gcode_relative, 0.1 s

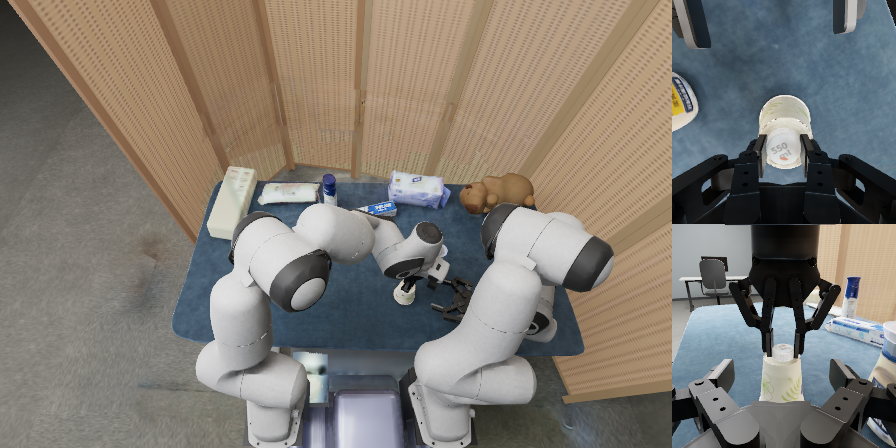R 273 -264 120, 42 90 -14, 91 -42 1, 85. L 313 -181 105, -1 0 -100, -86 51 1, 29. Camera -128 38 1174, 54 2 -84, 0 -100 -2

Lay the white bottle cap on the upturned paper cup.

T1 G91 G1 X0.0 Y0.0 Z0.0 A0.0 B0.0 C0.0 S85.0
T2 G91 G1 X0.0 Y0.0 Z0.0 A0.0 B0.0 C0.0 S22.3
